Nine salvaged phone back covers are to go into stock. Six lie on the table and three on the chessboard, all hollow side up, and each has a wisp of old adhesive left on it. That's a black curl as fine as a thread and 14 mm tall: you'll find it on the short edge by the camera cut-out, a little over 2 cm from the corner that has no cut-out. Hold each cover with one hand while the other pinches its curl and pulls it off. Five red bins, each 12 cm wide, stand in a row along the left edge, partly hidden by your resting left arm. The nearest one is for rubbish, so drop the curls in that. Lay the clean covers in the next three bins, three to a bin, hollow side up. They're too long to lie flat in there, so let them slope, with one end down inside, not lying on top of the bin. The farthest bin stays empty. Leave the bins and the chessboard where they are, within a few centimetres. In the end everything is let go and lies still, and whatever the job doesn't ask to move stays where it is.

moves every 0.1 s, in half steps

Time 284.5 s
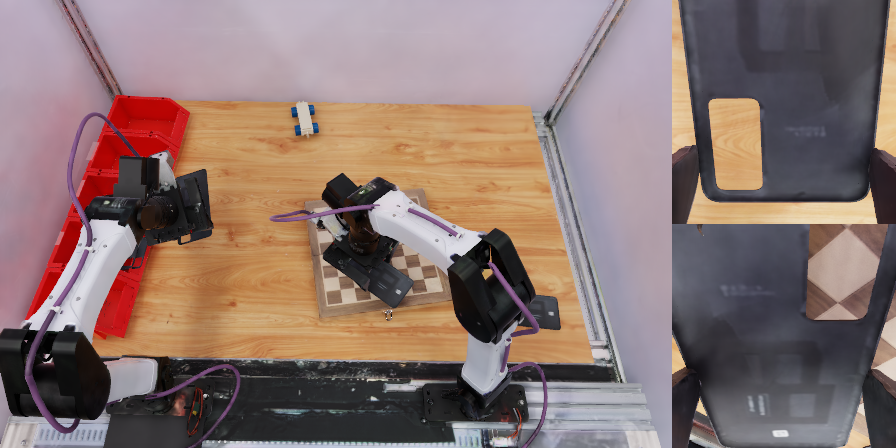C561 R521731349497600503565500576076 L429712368515582555594472517076

R397488487498536510490 L470470556498464489490
R414488484500526508490 L476476542499472490490
R414490482497528508490 L476480539497470491490
R414488484497532508490 L475478540497468491490
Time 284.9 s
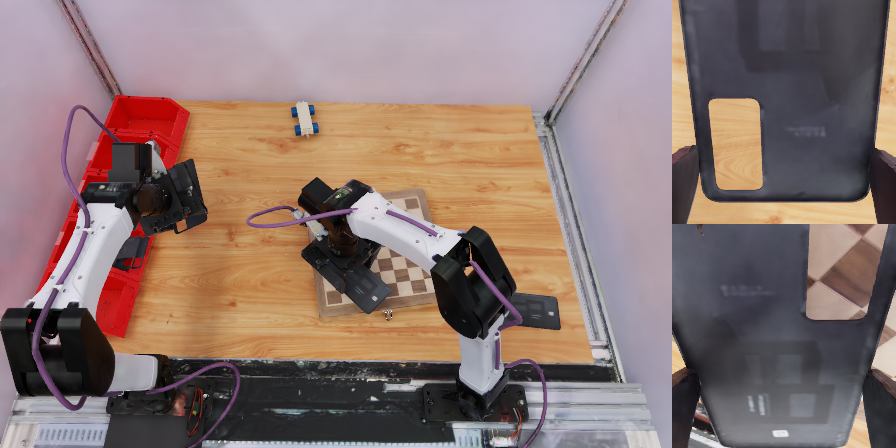C561 R509731348496600503573501568076 L426711374512583555590468529076

R396488485498534510490 L467474553496464490490
R416490483498526507490 L472478540497470491490
R417490479497528508490 L470480536496470493490
R416488480497530508490 L472480537495468491490
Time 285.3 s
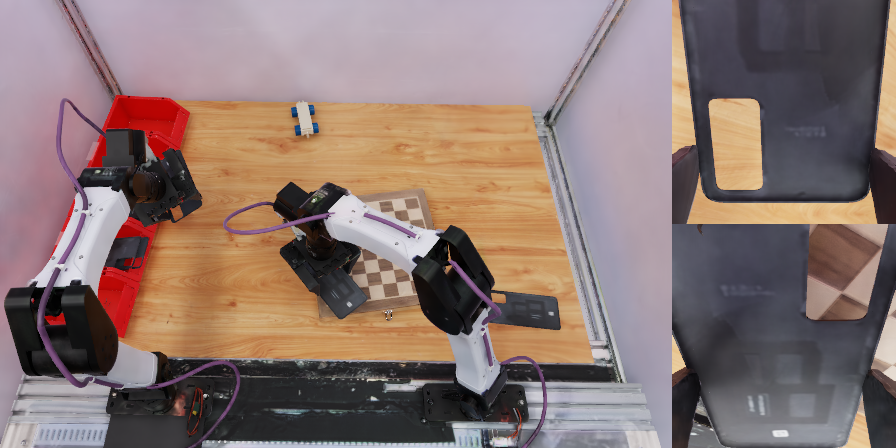C561 R498731346495600504581502559076 L423710381508584554584465541076

R400488481497534508490 L467476550495464491490
R416490483498526507490 L470480539496470493490
R420504479496526504490 L471484533495468494490
R424514478494526500490 L471482533493466493490
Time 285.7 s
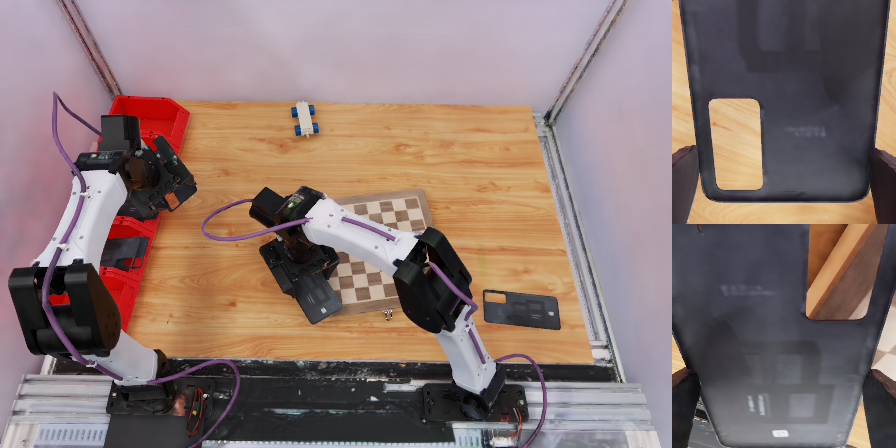C561 R487732344493600504587504549076 L419709388504584553577463552076

R410522480494528500490 L463478545495462491490
R414544479493524496490 L456478558492454488490
R429558479490520490490 L450482561491448487490
R455542484492516491490 L462482544490458490490
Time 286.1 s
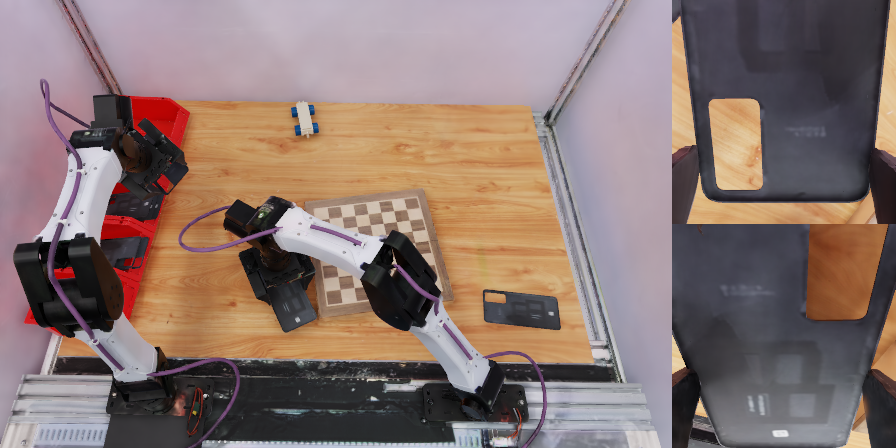C561 R475740342496600502591503541076 L414707398499586552564461566076

R469534488493510493490 L460486543490456490490
R479526487495506494490 L459486544489452488490
R478508491 L451486559489444485490
R478502491 L445494565486440485490
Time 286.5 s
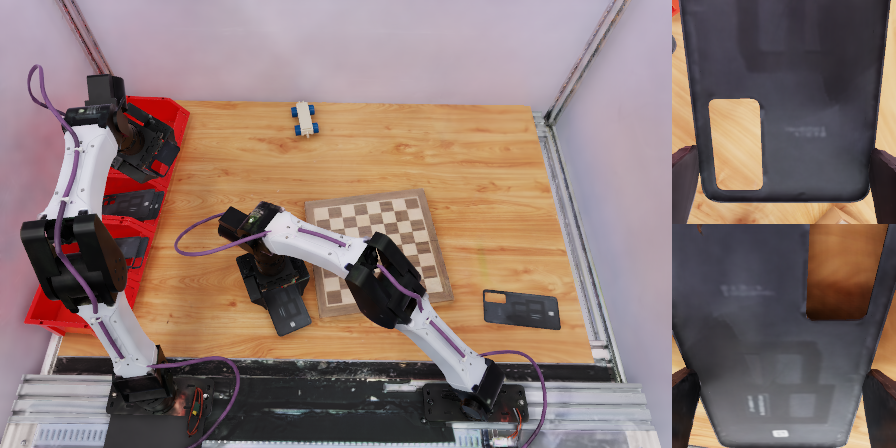C561 R473746342500600499592500538076 L409706408494587549546459578076

R485496490 L449506553485442484490
R485490490 L455508539485446487490
R483490491 L462508527486452488490
R483490491 L470504517486460491490
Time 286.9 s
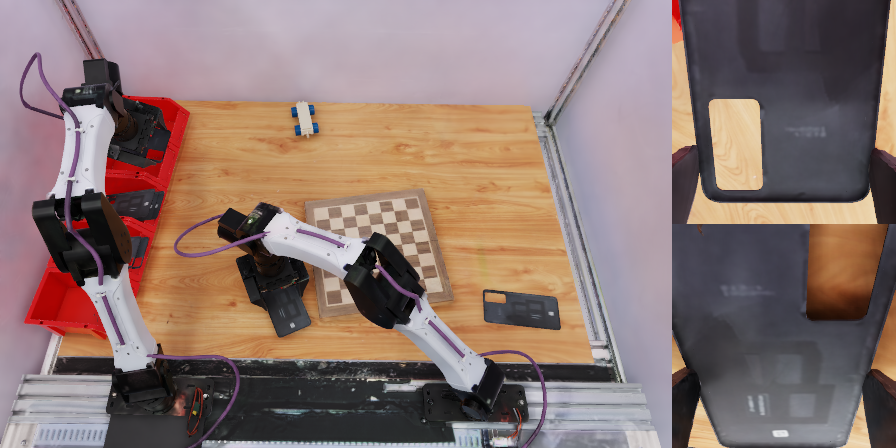C561 R473746341500600499593500538076 L403708418490590543525460588076

R485492492 L473500512489466494490
R492496494 L476502506489470494490
L479504501490474495490
R503504500 L479502498492478497490
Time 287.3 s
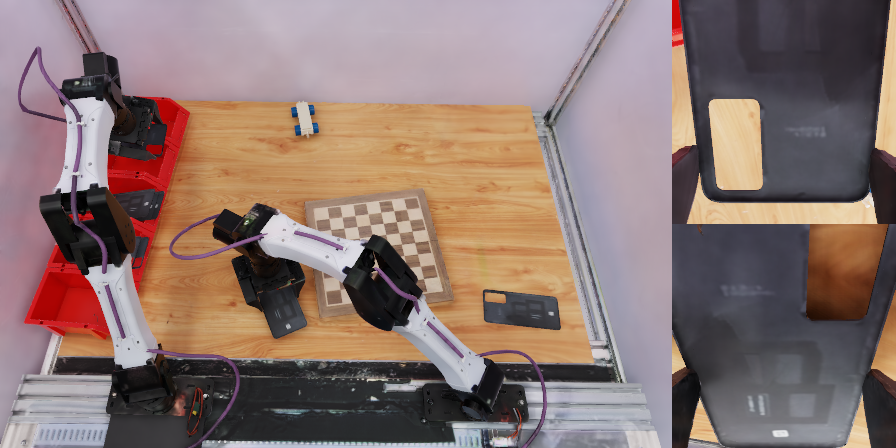C561 R471745340500600499593500538076 L401710422489591540514462591076

L480502497493480498490
L480500499493482498490
L480500502493482498490
L482500501493484498490
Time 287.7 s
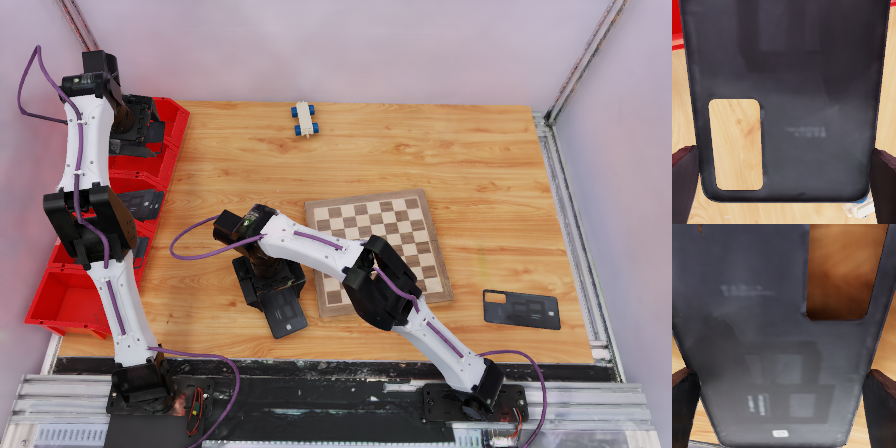C561 R472745340500600499593500538076 L399710424489592538508462592076

L485502492492486500490
L488500487493490501490
L489496485494492503490
L488492487494494503490
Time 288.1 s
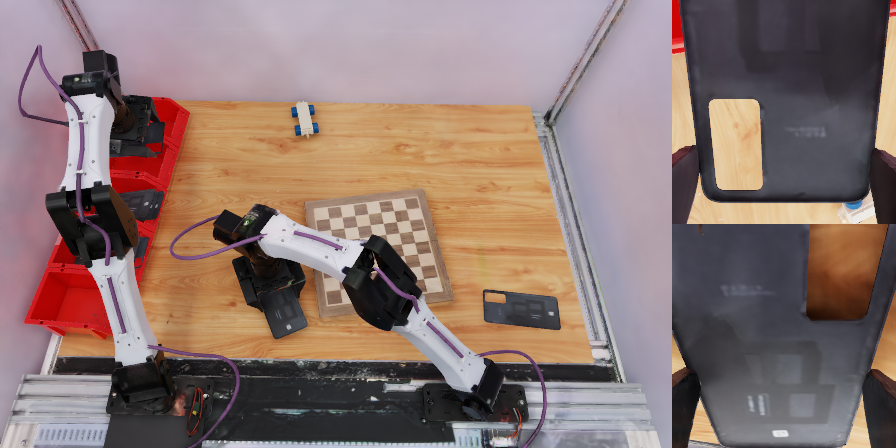C561 R472745340500600499593500538076 L399711424489592537505464593076

L488492487494494503490
L489492488496494504490
L489496488497494503490
L493500490496496501490
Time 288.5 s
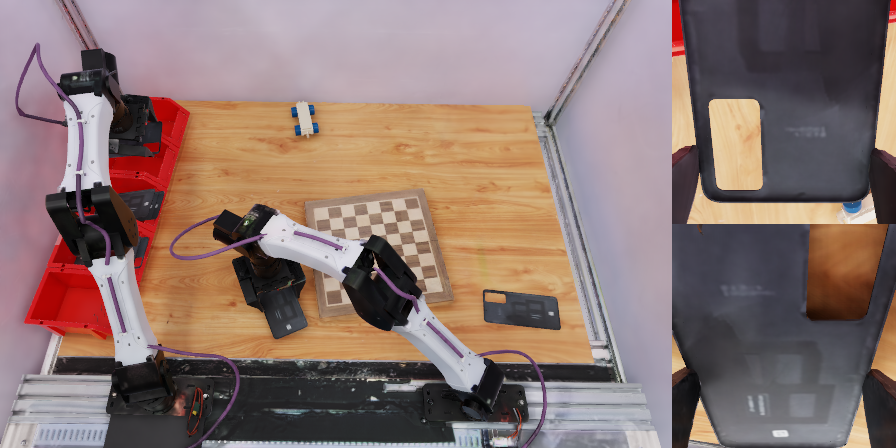C561 R472745340500600499593500538076 L398710424487593536504465593076

L496500493
L499500496
hold
L501496504
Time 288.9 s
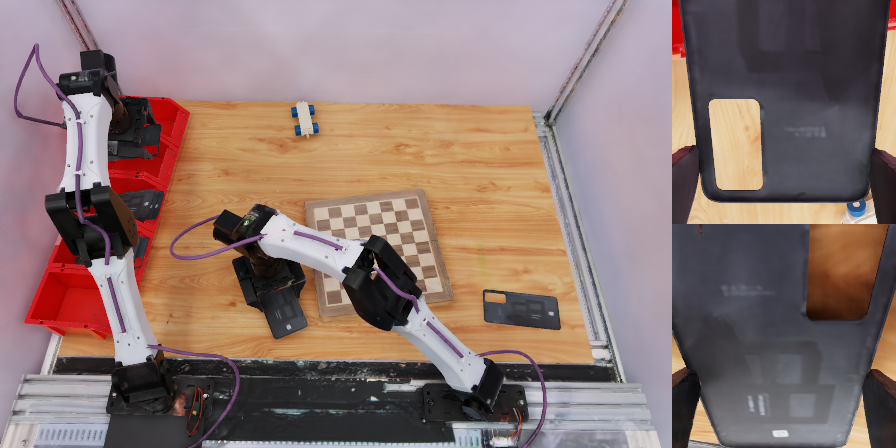C561 R472745340500600499593500538076 L398711422486593534503467594076

L501496504
L501498504
L501498504
hold
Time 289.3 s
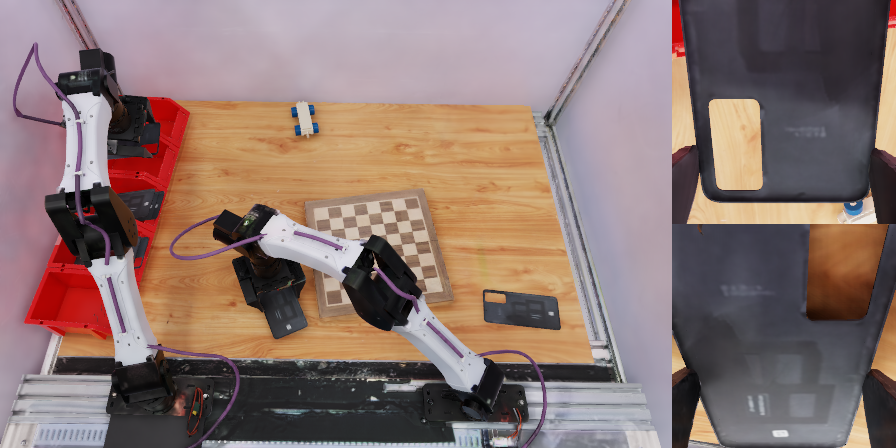C561 R472745340500600499593500538076 L397710423486593535503465594076

hold
L501506499
L501508499
L501506499
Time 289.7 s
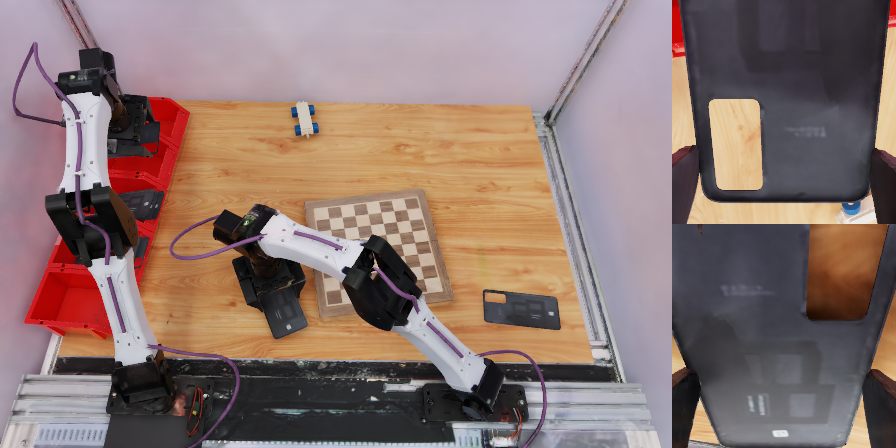C561 R472745340500600499593500538076 L397710423486593535503465594076

L501506499
L501506499
L501506499
L501506499
L501504499
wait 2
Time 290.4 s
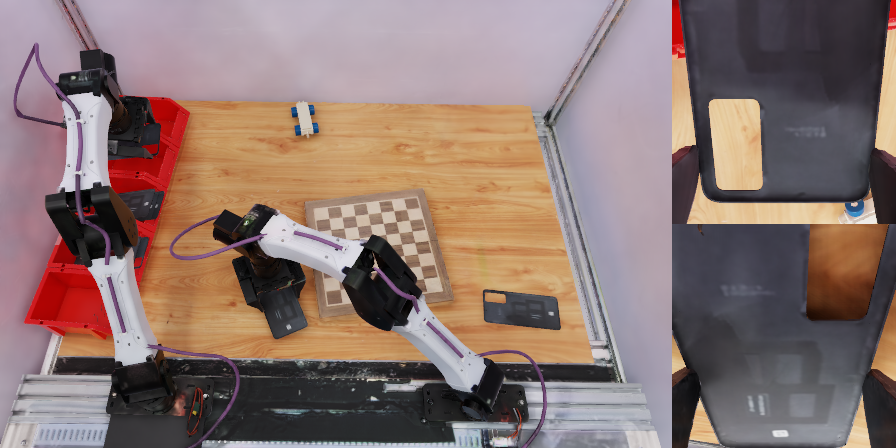C561 R472745340500600499593500538076 L397710423486593534503466594076

hold
L501514504499500499490
L501532504496500498490
L501552507490500498490
L501566507487500498490
L501566507487500498490
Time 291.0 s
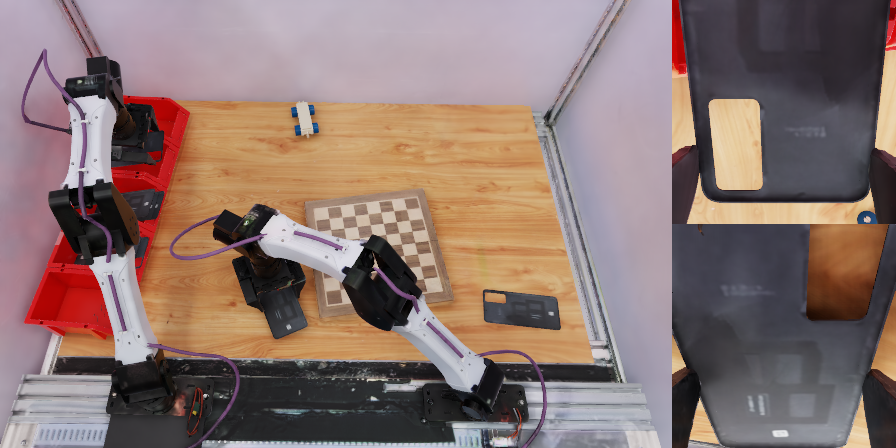C561 R472745340500600499593500538076 L397719423487595528503472596076

L501538507493500498490
L500520508
L500514508500500500490
L501516507499500499490
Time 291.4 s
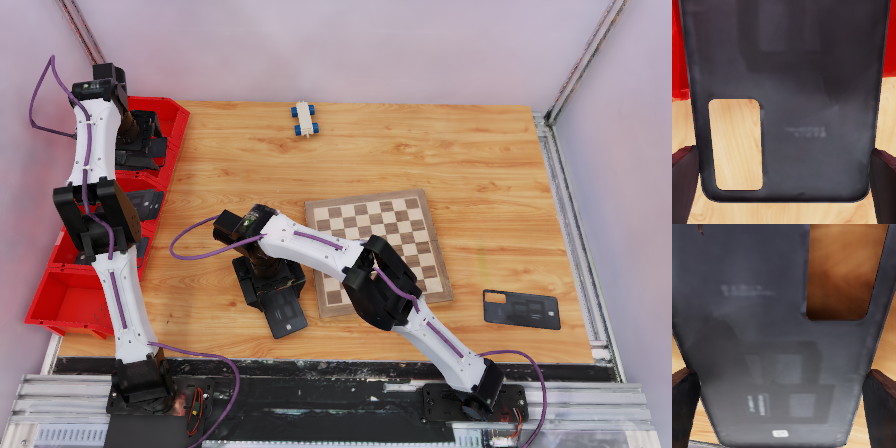C561 R472745340500600499593500538076 L397723423488596526502474597076

L503522506
L501524504496500498490
L503518506
L503514506497500500490
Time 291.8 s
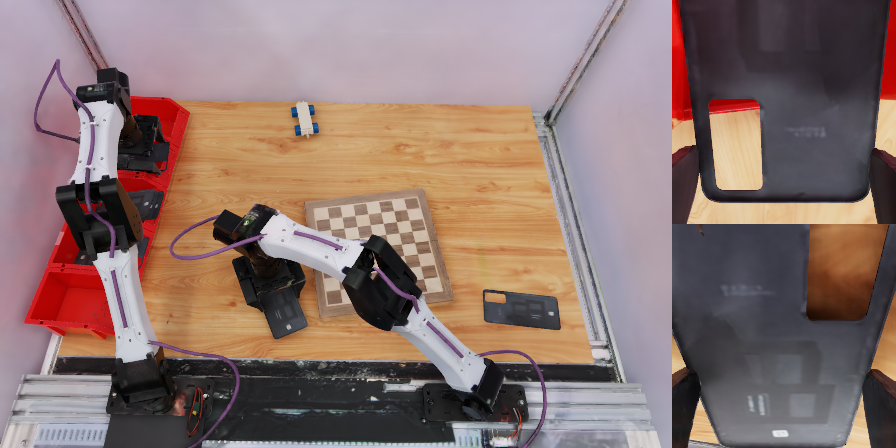C561 R472745340500600499593500538076 L397727423488597523502477597076

L501510507
L503508506499500499514
L500502503499500499510
L501492504500500500508
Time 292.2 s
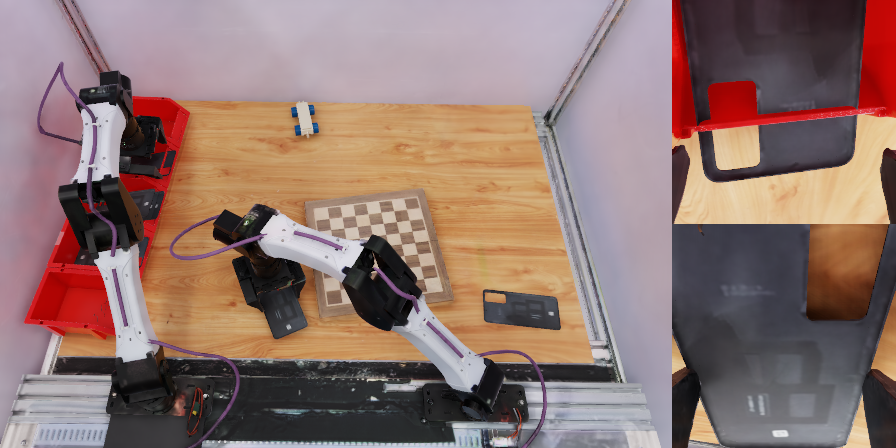C561 R472745340500600499593500538076 L397730424489597522502478598086

L503488503
L503488500
L504492496
L503494497
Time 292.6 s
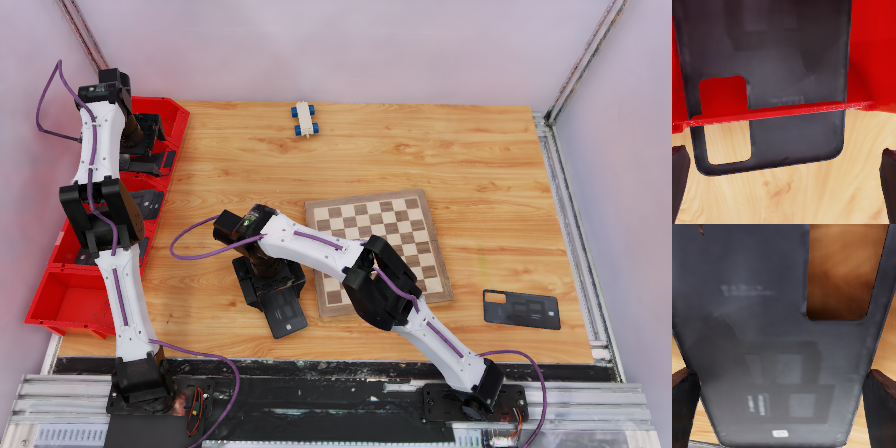C561 R472745340500600499593500538076 L397729424488597523502477597085

L503498497
hold
hold
hold
